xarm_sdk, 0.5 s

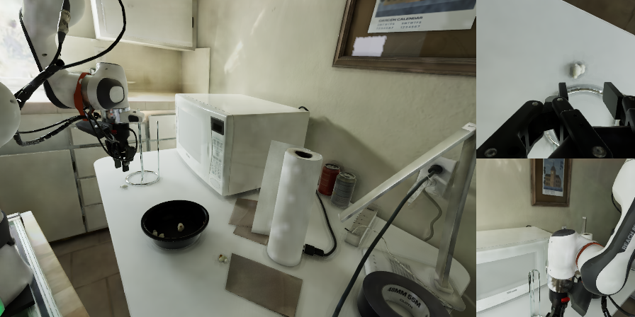R 374 294 87, 1 1 -100, -15 99 1, 42. Camera 55 -513 453, 72 60 -36, 66 -75 8
arm.set_servo_cartesian([374.0, 294.4, 86.9, 179.6, 0.5, -171.2])
arm.set_gripper_position(407)

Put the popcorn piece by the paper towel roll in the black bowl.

arm.set_servo_cartesian([376.3, 297.8, 74.9, 179.7, -0.4, -171.7])
arm.set_gripper_position(411)
